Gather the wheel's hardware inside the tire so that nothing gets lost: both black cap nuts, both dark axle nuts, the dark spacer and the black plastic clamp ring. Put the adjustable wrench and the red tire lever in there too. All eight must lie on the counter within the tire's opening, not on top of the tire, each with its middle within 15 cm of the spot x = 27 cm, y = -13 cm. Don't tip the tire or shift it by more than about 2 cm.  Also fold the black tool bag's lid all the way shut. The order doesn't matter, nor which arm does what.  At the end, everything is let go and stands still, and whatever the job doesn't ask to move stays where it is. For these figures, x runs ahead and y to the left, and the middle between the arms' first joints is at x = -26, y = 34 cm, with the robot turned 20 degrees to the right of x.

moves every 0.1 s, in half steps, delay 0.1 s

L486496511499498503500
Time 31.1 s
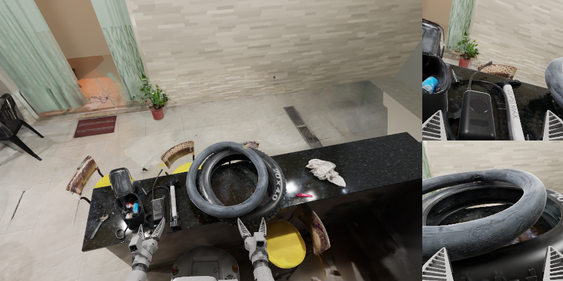C549 R547784358500536593600501500119e526742195 L415785355499537593594469514119e433744193

L472492523498498504500
L458484539497496507500e455570541
L452478547497496507500e440586559
L468480539499500506500
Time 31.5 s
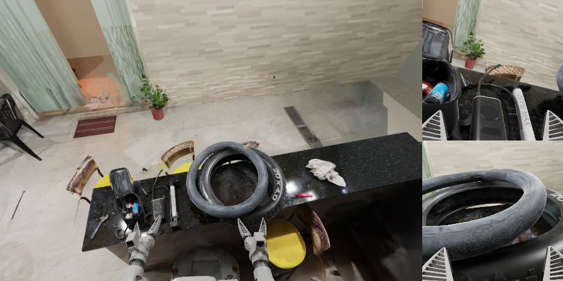C549 R547784358500536593600501500119e526742195 L407783361494540591595473517119e428754201

L467478542499498506500
L455480545497496507500e455574578
L456474550500496507500e445570585
L454476551498498508500
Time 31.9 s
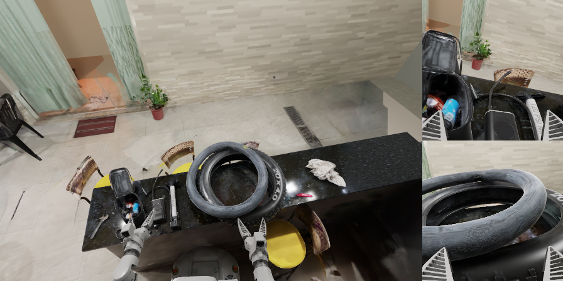C549 R547784358500536593600501500119e526742195 L398780369490542590595478521119e420768216

L450478551495496508500
L454476551497496507500e452552604
L455474552500498507500e447534595
L444478550498496511500
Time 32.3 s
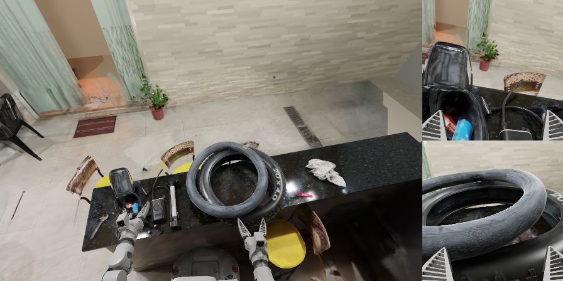C549 R547784358500536593600501500119e526742195 L389777376486543589596483523119e411776231

L449478547496496509500
L450478548496496509500e409490562
L441482549496496509500
L443480548496496509500
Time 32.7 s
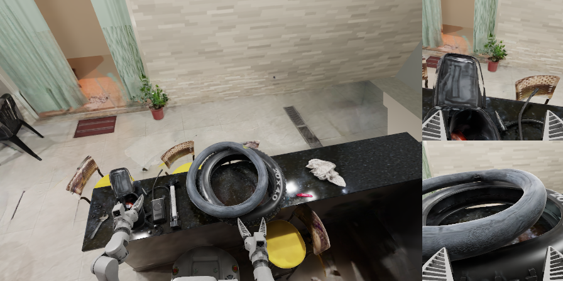C549 R547784358500536593600501500119e526742195 L378773387480545587596490527119e396776246

L448486549496496509500e434478556
L446492553496494509500
L450492551495494508500
L449494554495494508500e443466548
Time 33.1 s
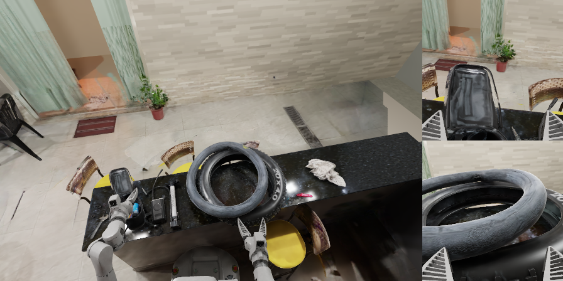C549 R547784358500536593600501500119e526742195 L368773397475547584595496531119e385772257

L454502558494494509500e437456542
L451502553494492509500
L453506553493492507500
L454510558490490504500e469466570
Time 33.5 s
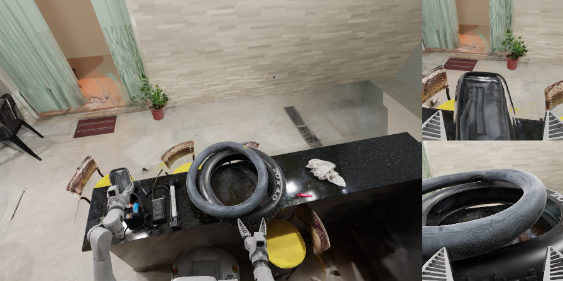C549 R547784358500536593600501500119e526742195 L360776407469551580594502535119e378766268

L454512555490488504500e469462570
L457512556490488504500
L462518555489488502500
L464516551489488502500
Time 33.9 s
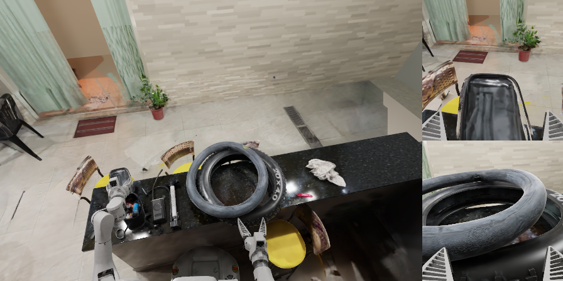C549 R547784358500536593600501500119e526742195 L353781418462557573591507542119e374760280

L475506532494492502500e485470540
L481506526497494502500e483470525
L478510526497494502500
L480510525495494503500
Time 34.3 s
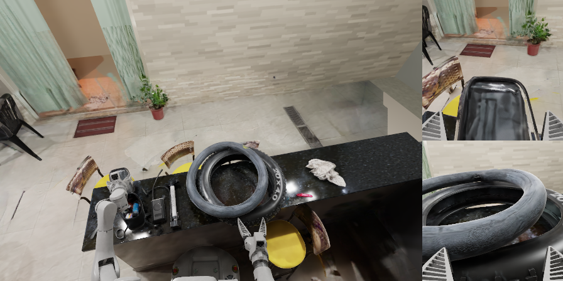C549 R547784358500536593600501500119e526742195 L350784423459559569589510544119e373756288

L485506521497494502500
L487504517
L490504514498496501500
L491504513
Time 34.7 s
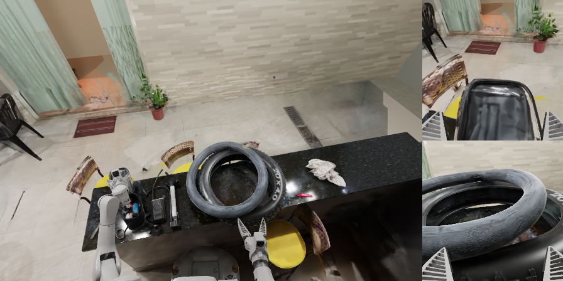C549 R547784358500536593600501500119e526742195 L349786426457560567588511546119e373755292

L490502511
L492504510498498501500
L492504510
L494502509
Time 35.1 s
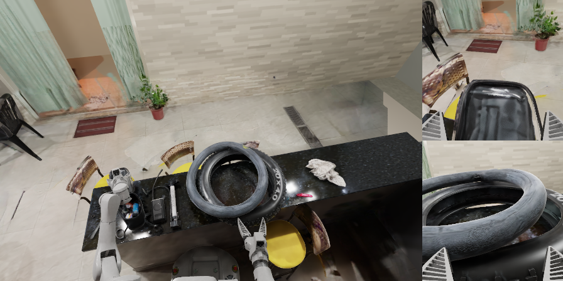C549 R547784358500536593600501500119e526742195 L347787428456561566587513547119e374754294

L496500505
hold
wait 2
L490508514492498495500
L481518526485496491500
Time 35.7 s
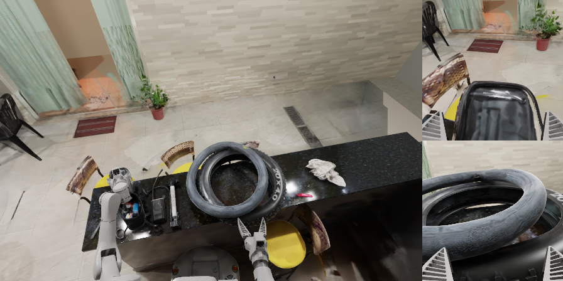C549 R547784358500536593600501500119e526742195 L345789429456564563587513548119e374750300

L483518532480496487500
L486514530477498486500
L490512525476498485500
L492508521476496485500
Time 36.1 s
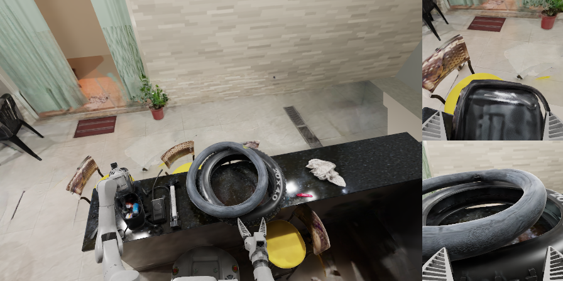C549 R547784358500536593600501500119e526742195 L342794434461578550587513548119e375738313

L494504516480496487500
L497500514485498491500e503408550
L498498508491500494500e499434529
L490492506
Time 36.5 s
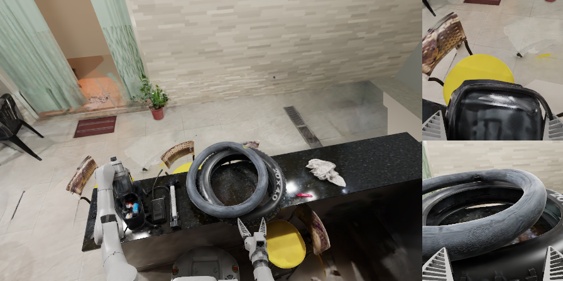C549 R547784358500536593600501500119e526742195 L342796436465584541587513547119e377726321

L496496505499498498491
L498500501500500500491
L501498502500500500483
L503500501500500500484
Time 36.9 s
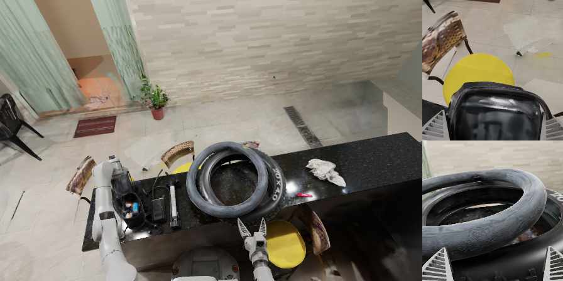C549 R547784358500536593600501500119e526742195 L341795436465584541587513548111e376722323

L503502501500500500486
L503500501500500500491
L500500500500500500491
L502490499507500503491
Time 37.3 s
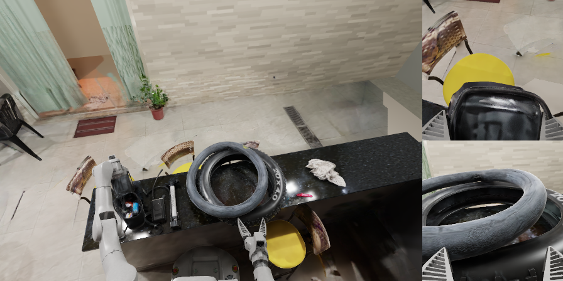C549 R547784358500536593600501500119e526742195 L341795436465584542587513548111e376726321

L504480500513502506490
L508472495519504512490
L507466488523504514490e472566430
L511464484528504518490e469566413
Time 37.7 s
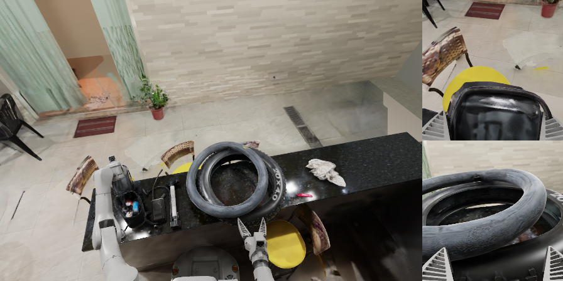C549 R547784358500536593600501500119e526742195 L343788437461576553587511548111e373734313

L506460480532502520490
L513462475533504519490
L515466471532504520490
L520470468532506520490
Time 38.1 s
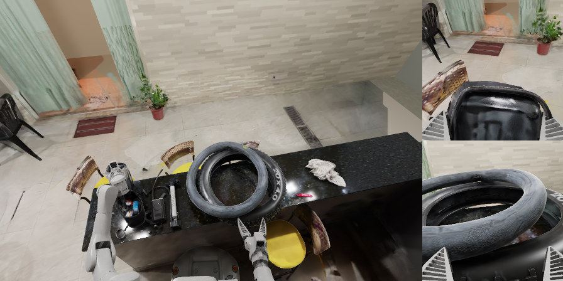C549 R547784358500536593600501500119e526742195 L345776433453552571587511549111e369747293

L523470469533506519490
L522472464532506517490e510556408
L526474462532504517490e518556413
L534486460531504516490
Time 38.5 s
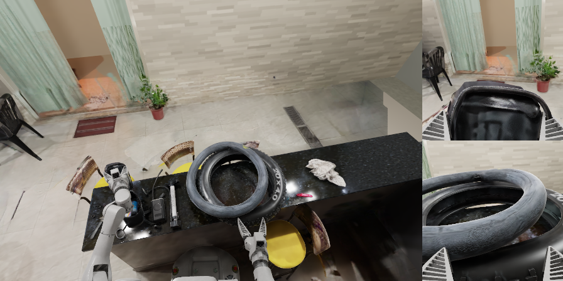C549 R547784358500536593600501500119e526742195 L348768428449529581586512549110e368754278

L535486461532506517490
L530484457532506517490
L531486456532506517490e527534431
L530490455532506517490e533538441
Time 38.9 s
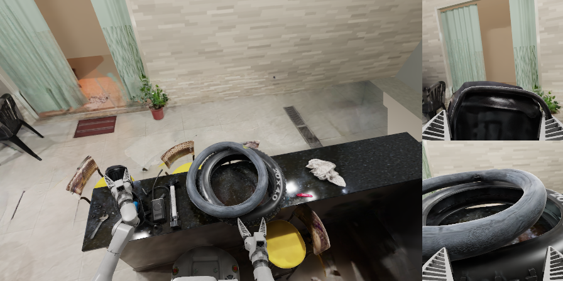C549 R547784358500536593600501500119e526742195 L354762419451498587586511549110e372760264

L529498453533504515490
L517502470520502509490
L513502475517502508490
L516492473519504512490
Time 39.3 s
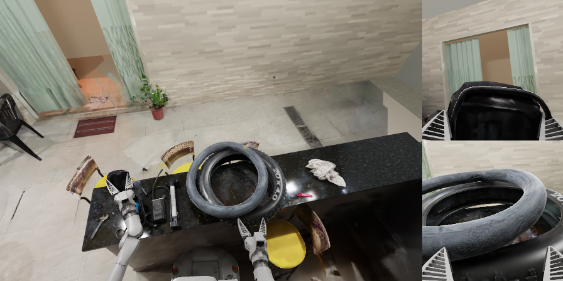C549 R547784358500536593600501500119e526742195 L358761413453480586586510549110e376765258

L518500472519504512490
L511500484513502506490e518516495
L508500486510502505490e519516497
L509494487510502505490
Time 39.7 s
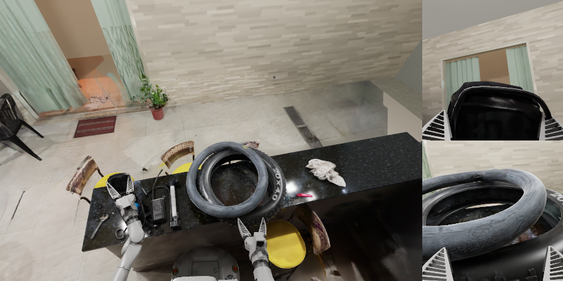C549 R547784358500536593600501500119e526742195 L360761409456470585587510549110e379767257

L506496487510500505490
L508498490509502504490
L507496488509502504490
L507496488509500506490
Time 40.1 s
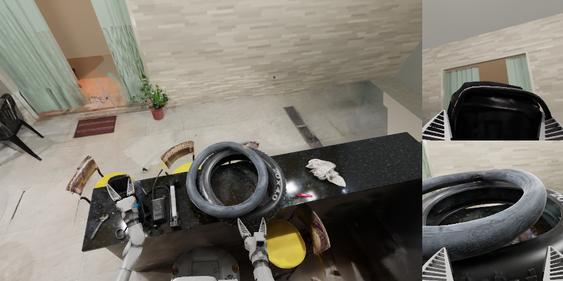C549 R547784358500536593600501500119e526742195 L361761407458464583587510548110e381769258

L508498490508500505490
L503498493507500503490
L503496498504500502514
L502496499503500501511
